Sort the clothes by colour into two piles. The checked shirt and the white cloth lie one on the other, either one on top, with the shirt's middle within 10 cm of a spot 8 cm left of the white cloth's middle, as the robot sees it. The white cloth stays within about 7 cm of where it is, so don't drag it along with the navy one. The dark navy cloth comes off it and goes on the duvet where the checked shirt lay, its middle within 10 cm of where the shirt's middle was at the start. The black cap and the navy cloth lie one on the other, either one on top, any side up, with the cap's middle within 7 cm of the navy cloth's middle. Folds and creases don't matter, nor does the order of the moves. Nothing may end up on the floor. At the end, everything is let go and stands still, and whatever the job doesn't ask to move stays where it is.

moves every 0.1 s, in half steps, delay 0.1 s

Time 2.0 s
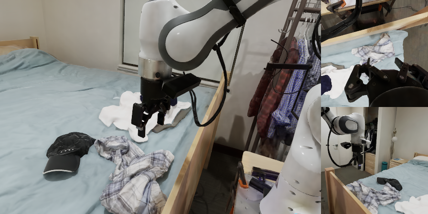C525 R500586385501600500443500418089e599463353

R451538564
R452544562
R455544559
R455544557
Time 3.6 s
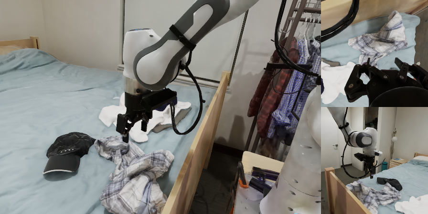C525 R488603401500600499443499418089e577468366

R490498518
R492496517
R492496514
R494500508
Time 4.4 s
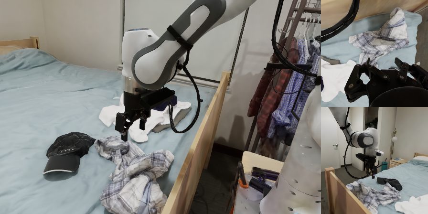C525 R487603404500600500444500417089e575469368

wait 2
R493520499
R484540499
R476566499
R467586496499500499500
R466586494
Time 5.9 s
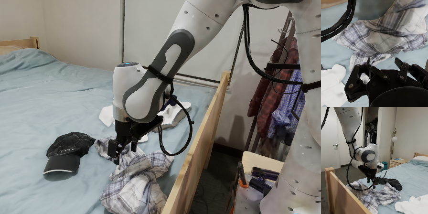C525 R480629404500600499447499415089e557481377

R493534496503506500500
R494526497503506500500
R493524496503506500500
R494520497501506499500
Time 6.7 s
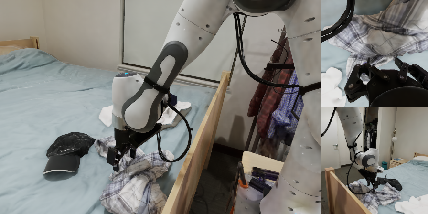C525 R479636404500600499447499415089e553485379

R496512496503506500460
R496506496501506499460
R496504493501506499460
R496504490501506499460
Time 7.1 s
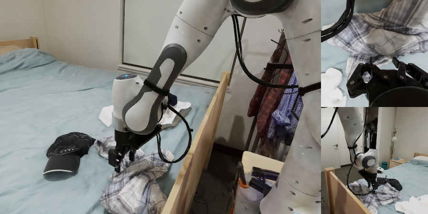C525 R479637405500600500446500416065e552486379

R497506486501504499460
R503508489500504497460
R507510487500504497460
R510512487500502497466
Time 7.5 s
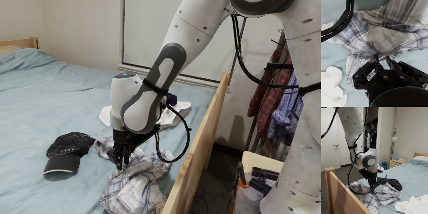C525 R477636405499600500446500416024e552486379

R513512487499504496476
R518514496499504496486
R520512500499504496490
R520512500499502496490
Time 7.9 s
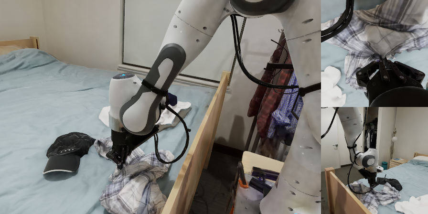C525 R476636403499600500445500416010e552486378

R518510499499502496490
R518510499
R518510499
R518508499
R518508499
R518508499
R518508499
R518508499
R518508499
R518508499
R518508499
R518508499
R518508499
R518508499
R518508499
R518508499
R518508499
R518508499
R518484499
R518462499
R517420500
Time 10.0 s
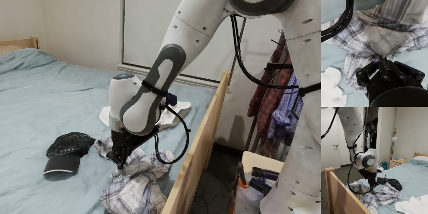C525 R477636403499600500445500417010e553485378

R517380497
R514346497
R511324497
R508358492
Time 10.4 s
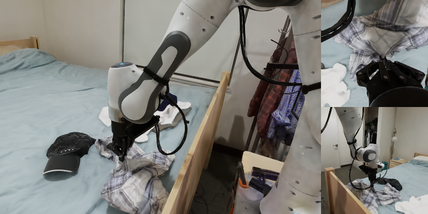C525 R477623405502600501444502417010e558480375

R508358492
R508356492494496503491
R506342500496496504491
R500328508497498506491
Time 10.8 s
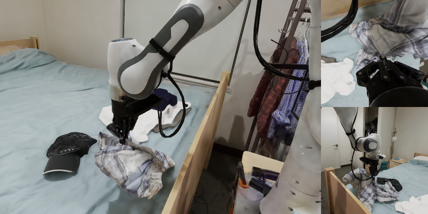C525 R478606407502600502443503418010e568473371

R493322518499500507491
R487322524497500508491
R483326531497500508491
R483332537497500508491
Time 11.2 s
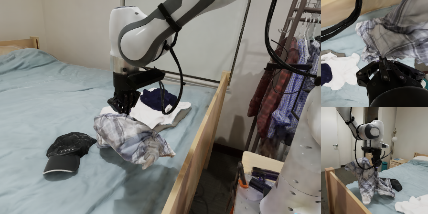C525 R478585412501600503440503420010e576469367

R482336541497500508491
R480340542497500508491
R482360533496498507491
R482378524496496507491
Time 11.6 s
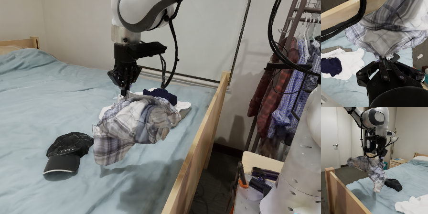C525 R476566421499600505437503422010e580467366

R484412507494496506491
R487438496494494506491
R489456489494494506491
R490462487494492506491
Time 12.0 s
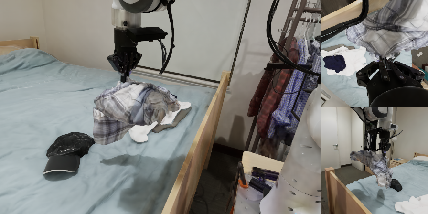C525 R475559424498600505436503423010e581467367

R492464486494492506491
R492464486494492506491
R494466489496494504491
R497474492
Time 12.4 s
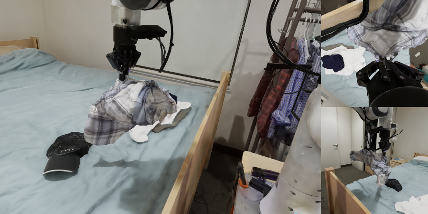C525 R474557423497600503438500421010e581467366

R500484494
R501494496
hold
R501506499
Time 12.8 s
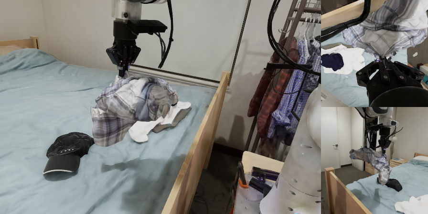C525 R474554422496600502439499421010e582466366

R501506499
R501506499
R501506499
R501506499
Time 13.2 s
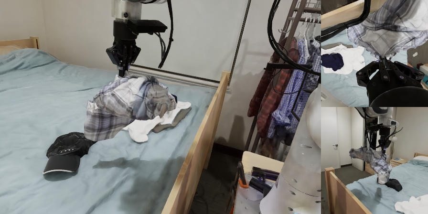C525 R474554422496600502439499421010e582466366

R500504500
hold
hold
hold
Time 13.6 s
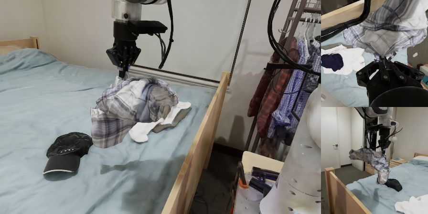C525 R474554422496600502439499421010e582466366

hold
hold
hold
hold
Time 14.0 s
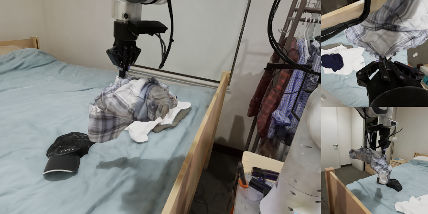C525 R474554422496600502439499421010e582466366

hold
hold
hold
hold
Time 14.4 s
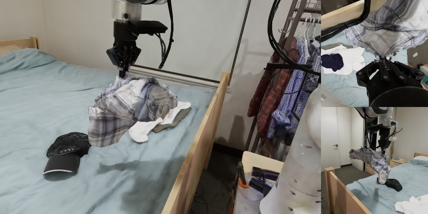C525 R474554422496600502439499421010e582466366

hold
hold
hold
hold
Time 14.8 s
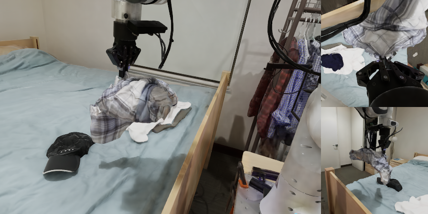C525 R474554422496600502439499421010e582466366

hold
hold
hold
hold
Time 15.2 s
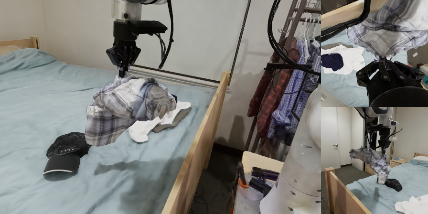C525 R474554422496600502439499421010e582466366

hold
hold
hold
hold
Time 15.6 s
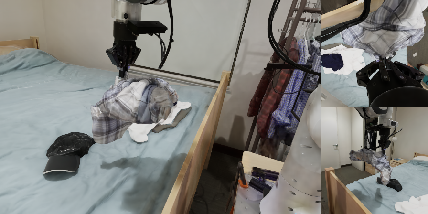C525 R474554422496600502439499421010e582466366

hold
hold
hold
hold
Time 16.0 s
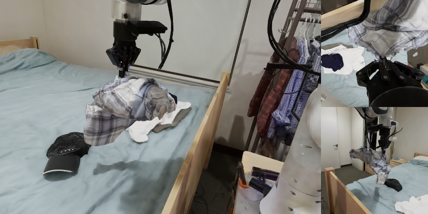C525 R474555422496600502439499421010e582466366

hold
hold
hold
hold
